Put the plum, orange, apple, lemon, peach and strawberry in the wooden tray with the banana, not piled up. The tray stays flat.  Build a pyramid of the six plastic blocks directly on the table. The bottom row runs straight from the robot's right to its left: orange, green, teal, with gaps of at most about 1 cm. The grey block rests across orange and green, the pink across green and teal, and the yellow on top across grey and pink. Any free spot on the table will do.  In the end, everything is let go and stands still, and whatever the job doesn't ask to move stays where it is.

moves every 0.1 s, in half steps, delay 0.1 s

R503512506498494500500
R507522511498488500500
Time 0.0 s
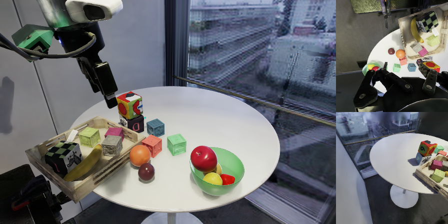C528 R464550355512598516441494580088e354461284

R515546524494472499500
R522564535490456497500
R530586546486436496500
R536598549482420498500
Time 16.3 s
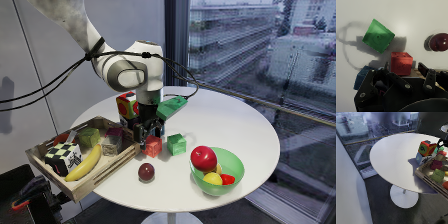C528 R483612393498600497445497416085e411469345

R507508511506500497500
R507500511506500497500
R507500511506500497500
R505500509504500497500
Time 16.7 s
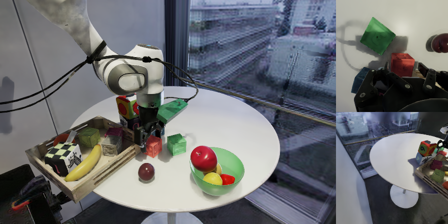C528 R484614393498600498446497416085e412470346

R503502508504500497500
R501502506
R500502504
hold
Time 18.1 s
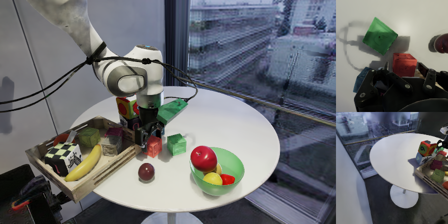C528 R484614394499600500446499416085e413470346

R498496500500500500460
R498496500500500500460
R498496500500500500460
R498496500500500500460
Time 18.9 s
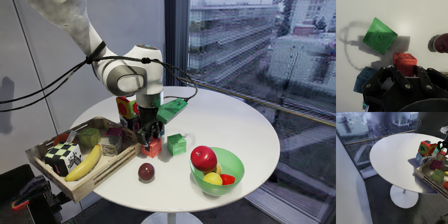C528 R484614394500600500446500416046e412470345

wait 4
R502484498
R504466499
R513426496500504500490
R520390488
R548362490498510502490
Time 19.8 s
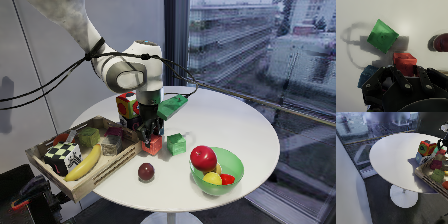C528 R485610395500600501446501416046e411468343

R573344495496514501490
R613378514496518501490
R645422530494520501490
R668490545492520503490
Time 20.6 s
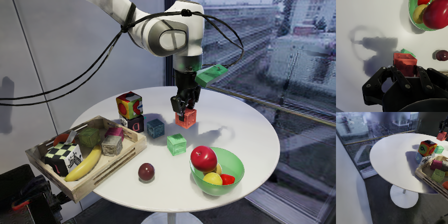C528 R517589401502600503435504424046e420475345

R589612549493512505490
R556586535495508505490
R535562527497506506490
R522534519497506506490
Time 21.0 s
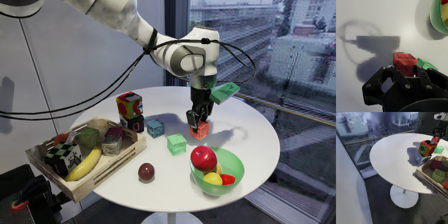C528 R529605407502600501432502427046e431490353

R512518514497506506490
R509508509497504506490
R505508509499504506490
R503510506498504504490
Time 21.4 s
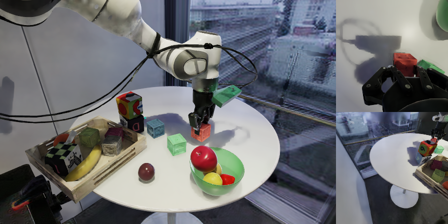C528 R531607408502600501431502427046e433494354

R501512504498504504490
R503510504
R505508505
R505502505
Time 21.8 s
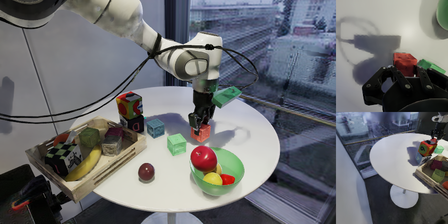C528 R530608408500600500430500428046e434495354

R504498502
hold
hold
R498498498
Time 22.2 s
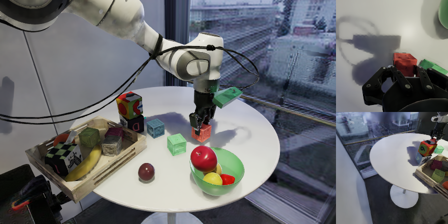C528 R531608409500600500430500429046e435496354

R497500496
R497500496
R497500496
R497500496
R497500496
R497500496
R497510496
R497520496
R499526496
R500530498
R504528500
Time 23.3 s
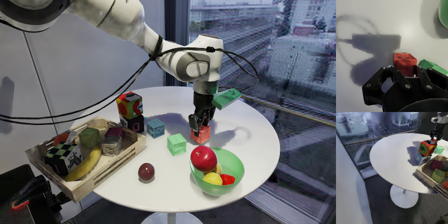C528 R530610408499600499430499429046e435497355

R506526503
R510520503
R511516505
R511512505
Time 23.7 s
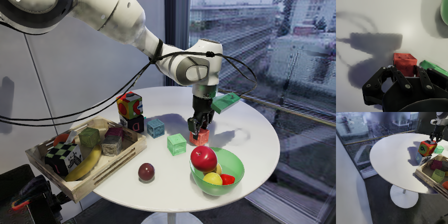C528 R529613408498600499430497429046e435498355

R513508506
R513506506
R513506506
R513506506
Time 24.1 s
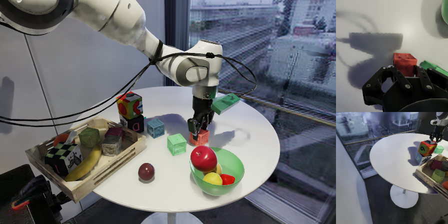C528 R529613408498600499430497429046e436498355

R509506505
R506504503
hold
hold
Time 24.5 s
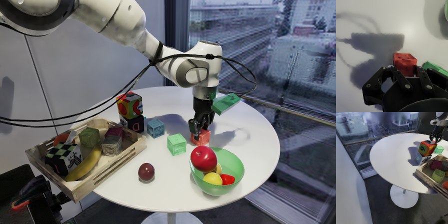C528 R531614408500600500430499429046e436499355

hold
R502500500500498500539
R500502500500498500539
R500502500500500502539
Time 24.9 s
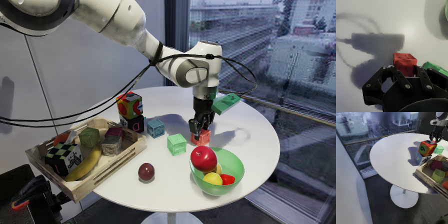C528 R531614409500600500430500429046e436499355

R498500498500500502531
R500500498500500502523
R500498500500500502514
R498498500500500502506
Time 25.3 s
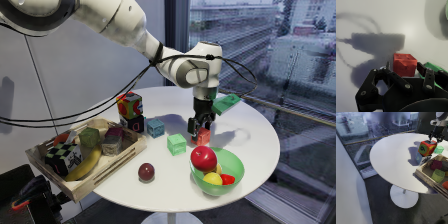C528 R531614408500600500430500429083e436499355

hold
hold
hold
hold
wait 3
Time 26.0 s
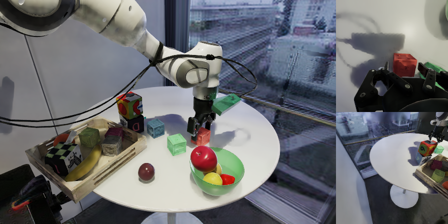C528 R531614408500600500430500429085e436499355

R500486500
R500472500
R491446495500510500500
R477420489500520500500
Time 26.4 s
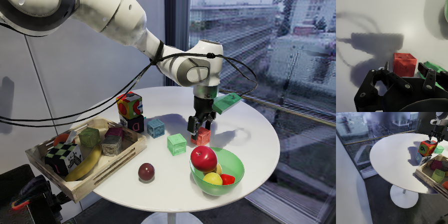C528 R531613409499600500430499429085e436498355

R445408471500536500500
R413406451498548500500
R387430435498550500500
R372452429498548500500
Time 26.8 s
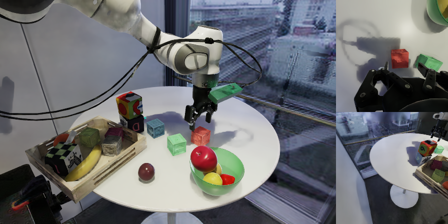C528 R528602408499600501420500440085e432491352

R379474434498540498500
R391488438499534496500
R416494447499524496500
R435494456499518494500
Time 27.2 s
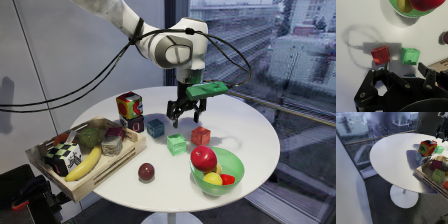C528 R514598401497600500411497455085e423479349

R458494466501512494500
R475494475501510492500
R484494480501508492500
R488494482501506492500
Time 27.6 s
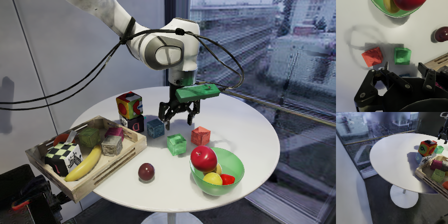C528 R508598399497600500409497459085e419475346

R490494485501506494500
R492494487499506494500
R490496487499504496500
R489498489
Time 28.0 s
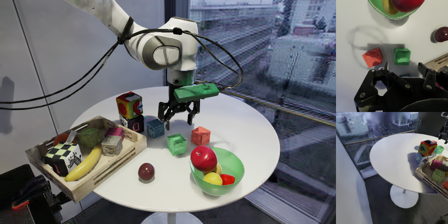C528 R508597398499600500408499461085e418474346

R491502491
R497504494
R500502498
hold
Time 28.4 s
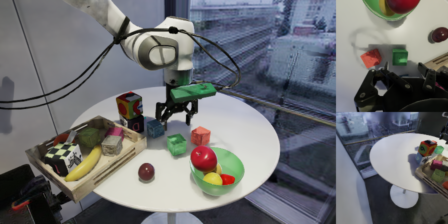C528 R507597396500600500408499461085e417472345

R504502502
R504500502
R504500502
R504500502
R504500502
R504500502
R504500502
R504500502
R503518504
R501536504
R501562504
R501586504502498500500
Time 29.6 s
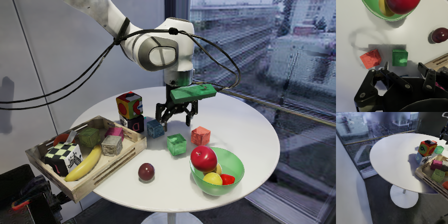C528 R507598396500600499408499461085e417473346

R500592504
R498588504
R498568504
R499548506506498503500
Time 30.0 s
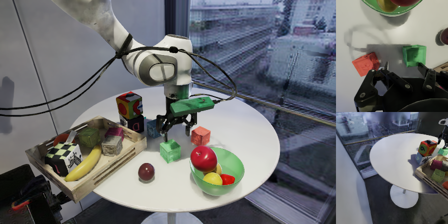C528 R507609396501600498408500461085e420477349

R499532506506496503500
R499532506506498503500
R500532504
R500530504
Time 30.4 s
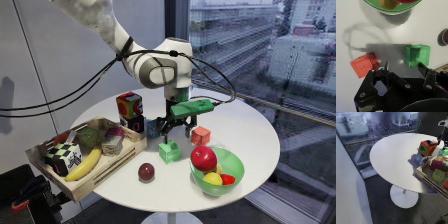C528 R507610396500600498408500461085e420478349

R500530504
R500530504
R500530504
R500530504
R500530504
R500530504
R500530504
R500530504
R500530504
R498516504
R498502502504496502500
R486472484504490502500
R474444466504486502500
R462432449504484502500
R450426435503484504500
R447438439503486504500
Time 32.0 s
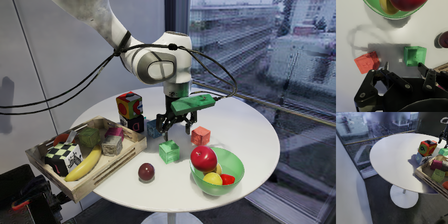C528 R507604394502600499410501456085e418474346

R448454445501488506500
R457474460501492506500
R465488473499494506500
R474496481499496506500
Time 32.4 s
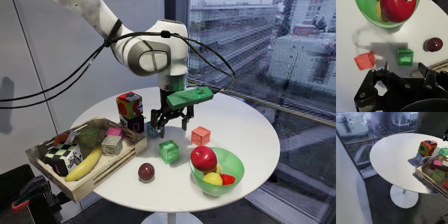C528 R503597388502600500412502453085e414468340

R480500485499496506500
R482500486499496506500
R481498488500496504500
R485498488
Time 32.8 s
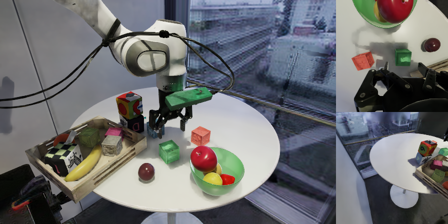C528 R502598388501600500412501453085e414468339

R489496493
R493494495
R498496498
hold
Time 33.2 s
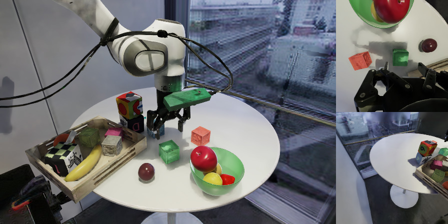C528 R500597386500600500413500451085e413467338

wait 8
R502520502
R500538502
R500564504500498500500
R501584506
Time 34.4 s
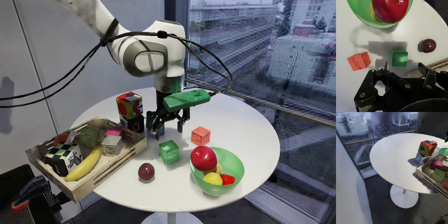C528 R499598386499600500413499451085e413467338

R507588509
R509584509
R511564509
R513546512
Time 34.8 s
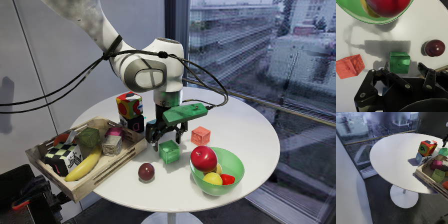C528 R498610385498600498413497450085e417471342

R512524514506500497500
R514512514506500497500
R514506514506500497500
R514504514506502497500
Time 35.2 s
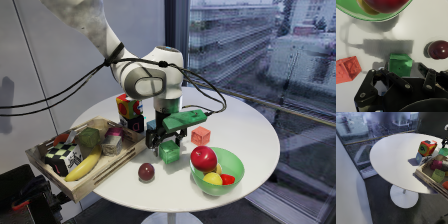C528 R498614385498600498414497449085e419473344

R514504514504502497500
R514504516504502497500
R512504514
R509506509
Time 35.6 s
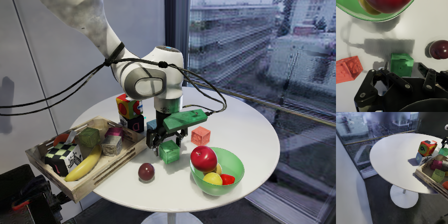C528 R498614385499600499414499450085e419473344

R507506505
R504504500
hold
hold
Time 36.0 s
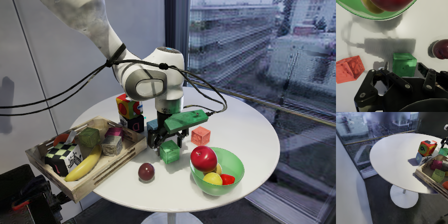C528 R500615386500600500413500450085e420474345

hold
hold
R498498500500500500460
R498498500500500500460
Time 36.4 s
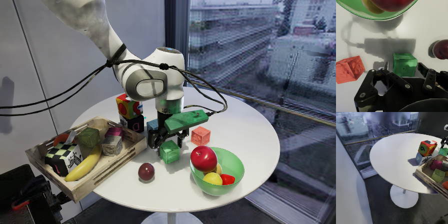C528 R500615386500600500413500450084e420474345

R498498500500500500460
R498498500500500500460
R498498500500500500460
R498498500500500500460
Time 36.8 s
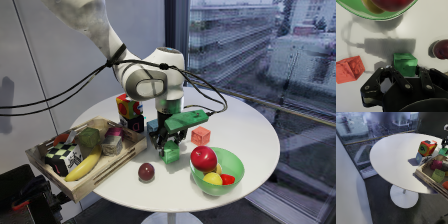C528 R500615387500600500413500450051e420474345

R498500500500500500460
R496500498500500500460
R496500498500500500460
R496500498
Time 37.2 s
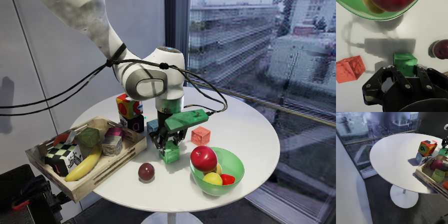C528 R500614387500600500413500450046e420474344

R496500498
R496500498
R496500500
R498486500
R498472500
R510448519500494500490
R521426539500490500490
R541408572498482502490
R558398596498476504490
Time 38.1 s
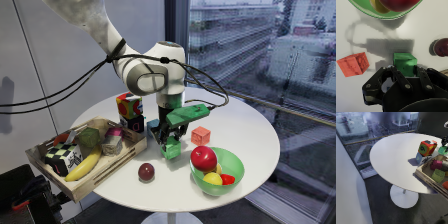C528 R502609390501600502415502448046e419473344

R573404612496472503490
R582418617494470501490
R585454609494472501490
R584484601492474501490
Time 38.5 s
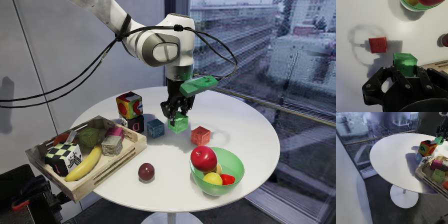C528 R509594407501600504422503437046e420475345

R571524575492480501490
R560550554492486501490
R545556530492490503490
R531548514492492503490
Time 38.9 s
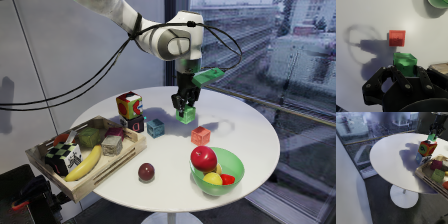C528 R517595418501600504428503431046e426483351

R522526505492494501490
R516508502494496501490
R512496500494498501490
R510494499494498501490
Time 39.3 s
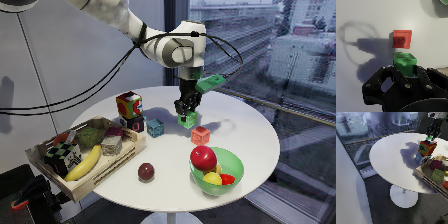C528 R519600420500600503429502429046e429488354

R508494497494498501490
R507498495494498501490
R506500497
R504502499
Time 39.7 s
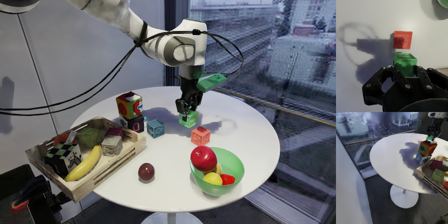C528 R520599420500600501430501428046e429489354

hold
hold
hold
hold
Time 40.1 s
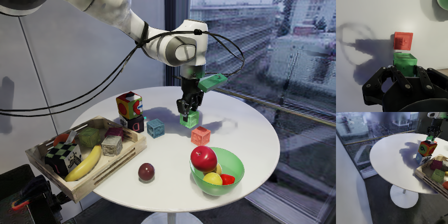C528 R520600420500600500431500428046e430490354

hold
hold
R498510498
R500524496
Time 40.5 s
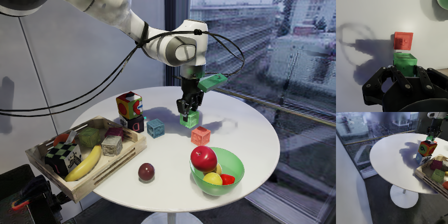C528 R520600420500600500430500428046e430490354

R501544494
R503558494
R506562497
R510560501
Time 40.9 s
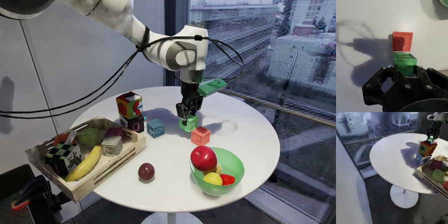C528 R520605418498600499430498429046e431492355

R510548503
R509538505
R509526507
R509520507
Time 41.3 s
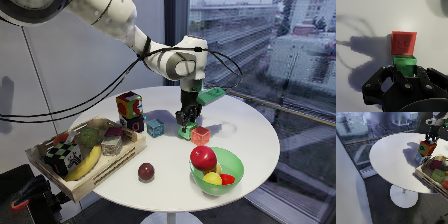C528 R519612418498600498430497429046e433495356

R511514507
R511512507
R511508507
R511506507
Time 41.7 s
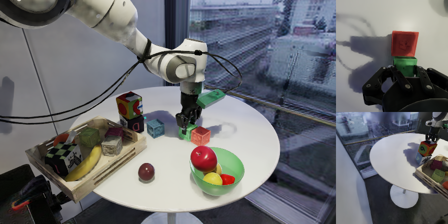C528 R519614418498600498430497429046e433496356

R509506507
R509504507
R507504505
R504504502
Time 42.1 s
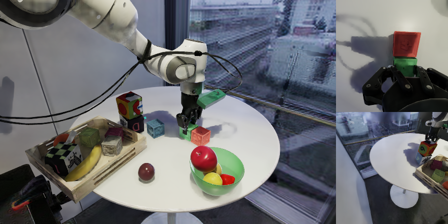C528 R521614419499600499430499429046e433496356

hold
hold
hold
hold
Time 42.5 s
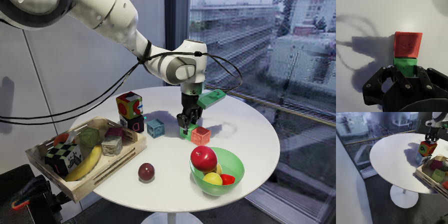C528 R521614419500600500430500429046e433497356

R496502498
R496502498
R496502498500500502539
R496502498500500502539
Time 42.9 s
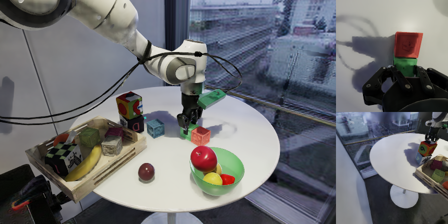C528 R521614419500600500430500429046e433497356

R496502498500500502539
R496500500500500500531
R496498500500500500523
R496496501500500500514
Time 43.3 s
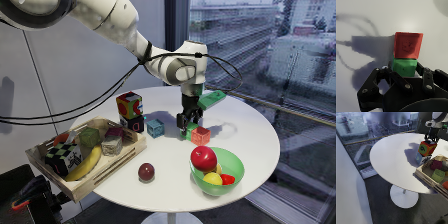C528 R521615419500600500430500428075e433497356

R496496501500500500506
R498496502
R498496500
R498496500
R498496500
R498496500
R498496500
R498496500
R496480500
R492464499
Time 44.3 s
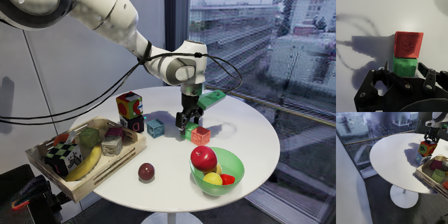C528 R521615419500600500430500428085e433497356

R466436500500506500500
R440412498498510502500
R401388500498518502500
R371372498496524503500
